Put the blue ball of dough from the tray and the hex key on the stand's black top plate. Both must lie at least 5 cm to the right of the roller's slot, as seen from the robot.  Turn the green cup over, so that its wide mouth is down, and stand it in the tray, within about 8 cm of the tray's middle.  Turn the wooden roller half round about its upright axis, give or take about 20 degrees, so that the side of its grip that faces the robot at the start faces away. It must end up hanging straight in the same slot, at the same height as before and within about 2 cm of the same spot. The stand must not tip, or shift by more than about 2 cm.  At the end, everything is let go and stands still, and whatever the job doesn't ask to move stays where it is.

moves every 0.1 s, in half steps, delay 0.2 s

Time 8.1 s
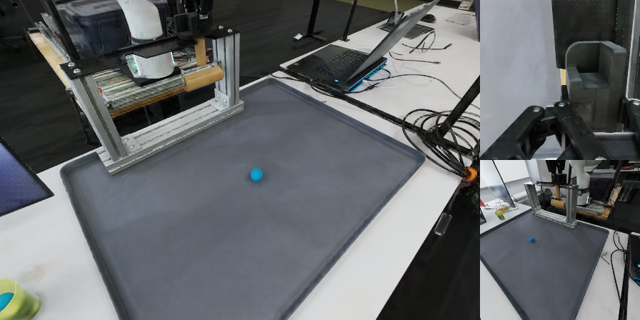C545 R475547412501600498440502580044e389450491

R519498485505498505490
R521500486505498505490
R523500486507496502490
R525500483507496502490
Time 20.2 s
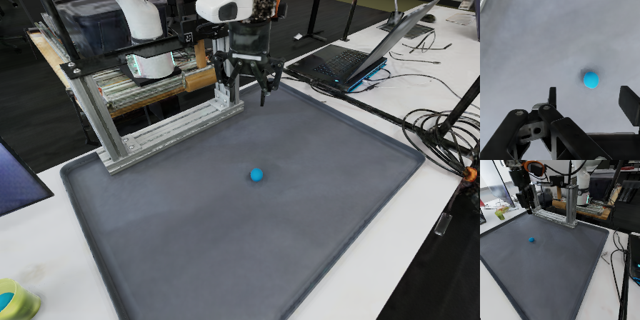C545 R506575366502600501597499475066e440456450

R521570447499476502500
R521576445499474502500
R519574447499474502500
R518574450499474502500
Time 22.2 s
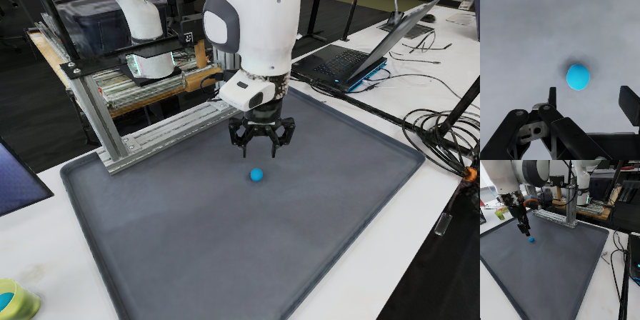C545 R513601352501600501600499499066e449473431

R496514491
R498512494
R501506496
hold
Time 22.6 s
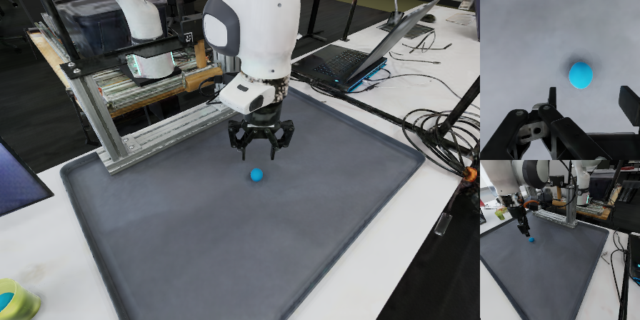C545 R513603351500600500600500501066e450474431

R502496501
R503496503
R501496504
R499498504
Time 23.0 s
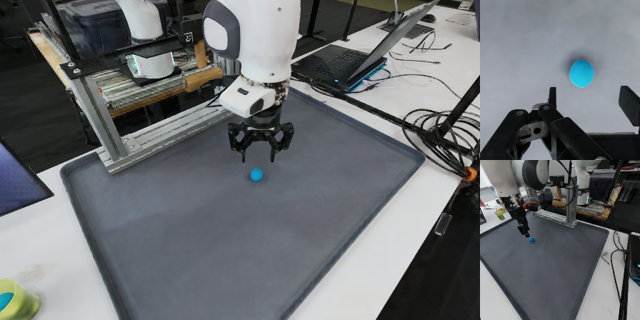C545 R513603351500600500600500501066e450475430

R499498502
R499498502
R499498502
R499498502
R499498502
R499498502
R499498502
R499498502
R497498503
R497498503
R497498503
R499522504
R499542504
R501544504
R502554499
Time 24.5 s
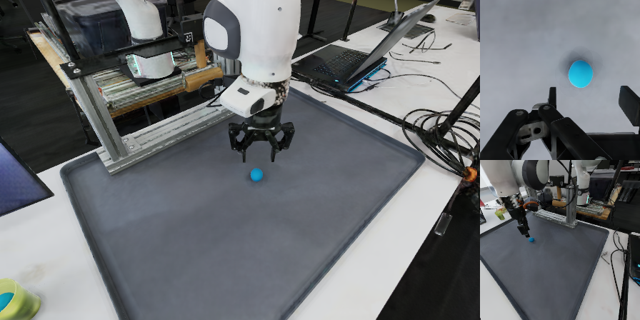C545 R513604351500600500600500502066e450475430

R503556497
R503546495
R502544493
R504540491
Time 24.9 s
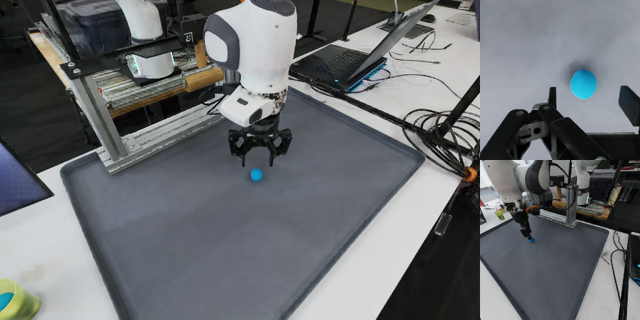C545 R513610352500600501600500502066e451477428

R503536489
R503532489
R503532489
R505530486
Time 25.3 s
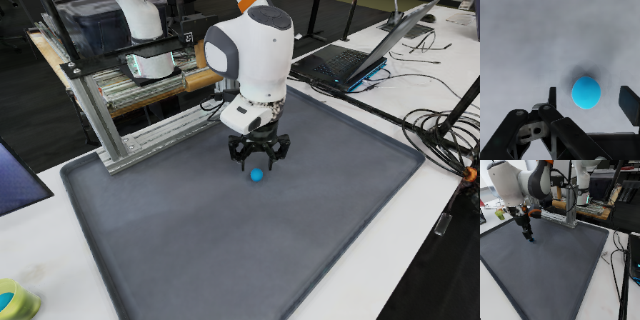C545 R513614353501600502600499502066e451479427

R505530486
R505528486
R505526486
R507522486
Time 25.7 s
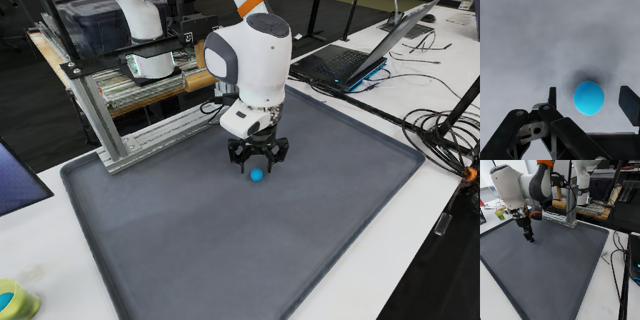C545 R512617353501600502600499502066e452481426

R506518484
R506514484
R506514484
R506514484497500503460
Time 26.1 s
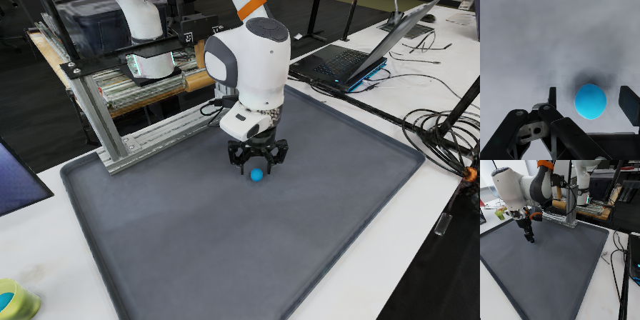C545 R512618353501600502600499502066e452482426

R507514486497500503460
R505512488496502501460
R506510492498502501460
R503506495500502500460
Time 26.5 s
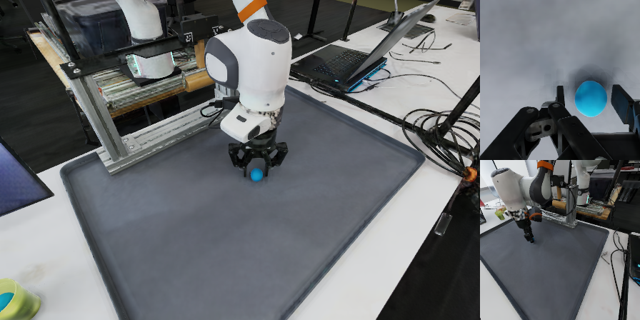C545 R513619352500600501600500502042e453482425

R501500498500500500469
R499500498500500500474
R500500500500500500474
R498500501500500500474
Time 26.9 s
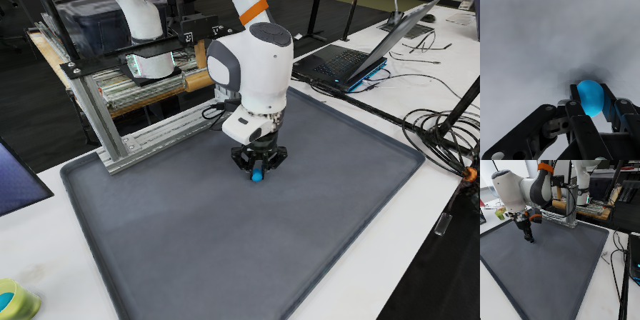C545 R513619351500600500600500502026e453483426

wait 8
R496468501
R495434503
R474394517500502500490
R451362536502504501490
R425348561505506503490
R432382565507506502490
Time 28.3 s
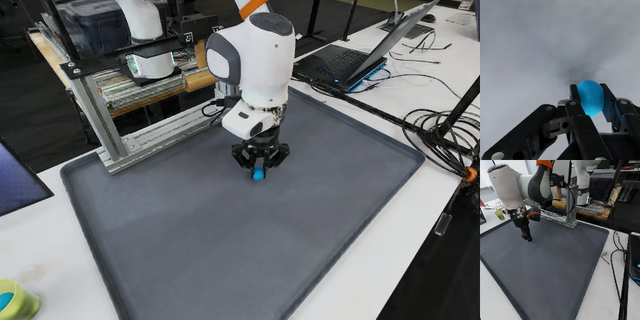C545 R513611349501600497600499501026e451479428

R423386578507506502490
R418386588508506500490
R407376595508508500490
R424400582508506500490
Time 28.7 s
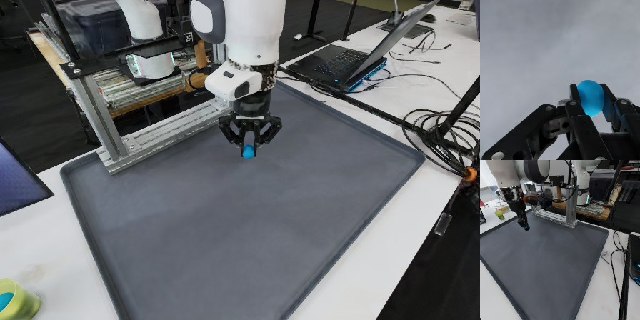C545 R505595353500600497600500498026e445466437

R421394585506504500490
R418390590508502498490
R408382597508504498490
R424408582506502498490
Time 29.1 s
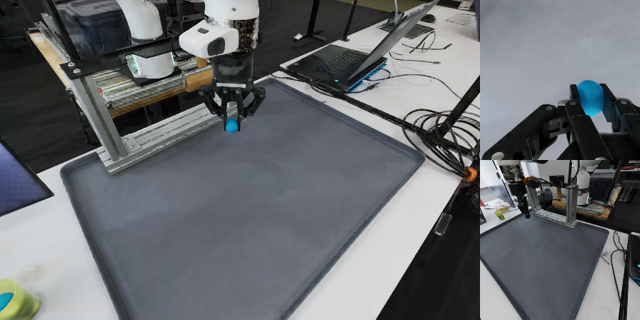C545 R495580359499600497600500493026e437456448

R419404585506502498490
R413404595506502498490
R403398604506502498490
R422420589505502497490
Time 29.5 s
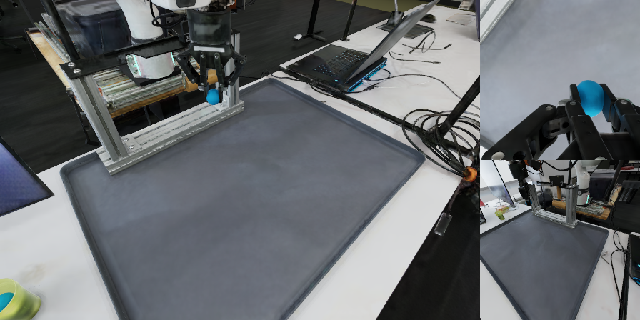C545 R485566366499600498599501490026e430449461

R418424598505502497490
R410428606505502497490
R407438609505500497490
R408444607505500497490
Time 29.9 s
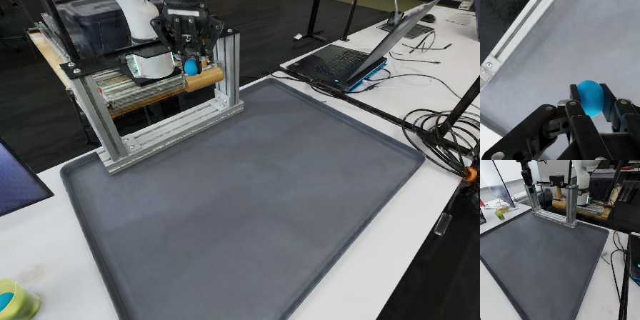C545 R473555374499600498599501486026e422446476

R417454602503500497490
R438468587
R447482580503498495490
R453492572505498497490
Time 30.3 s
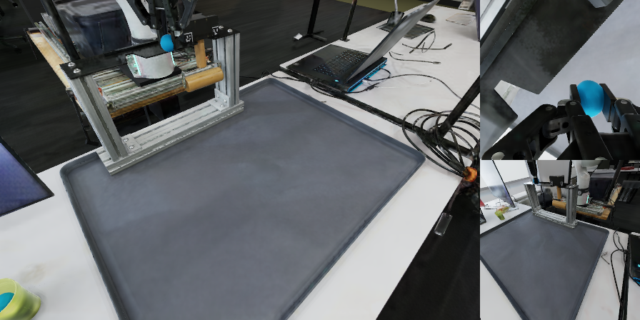C545 R461547384498600498599501484026e415445489

R454498568505498497490
R464500559
R473508548
R484514541503496497490
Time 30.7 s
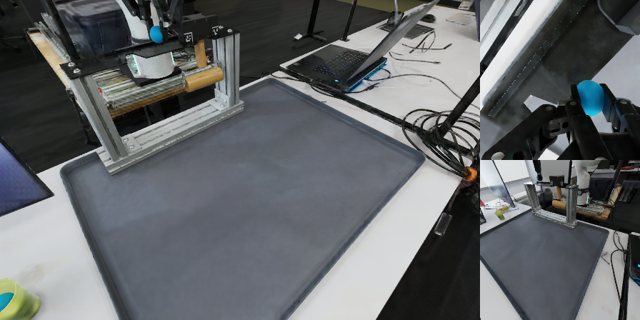C545 R456546389499600499598501482026e412446497

R488518534503496497490
R493520529
R493520522
R495522520
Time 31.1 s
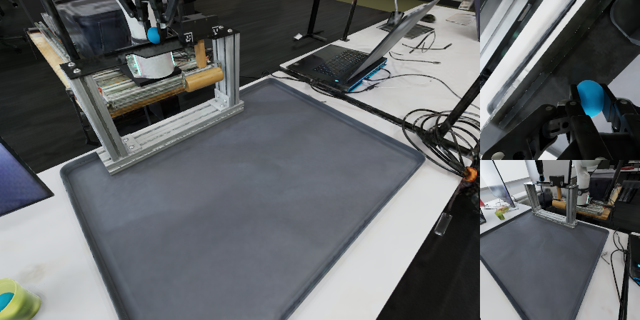C545 R454548392498600500598502482026e411446499

R496520518499496496490
R496516516
R497510513
R497506513
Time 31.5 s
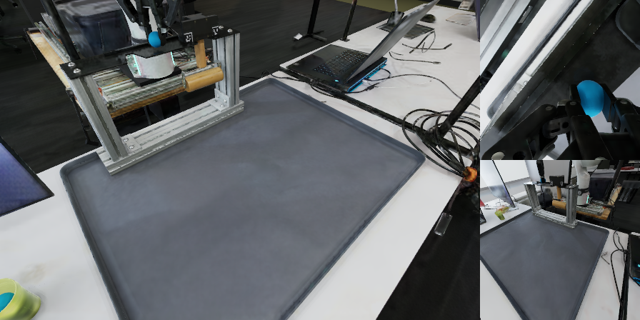C545 R454551393498600500598502482026e411446499

R497504511
R497504511
R497504513
R499502513
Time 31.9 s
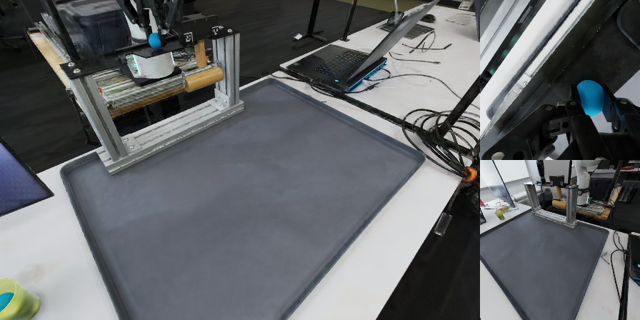C545 R454551393498600500598502483026e411446499

R501500510
R501498510
R502498506
hold
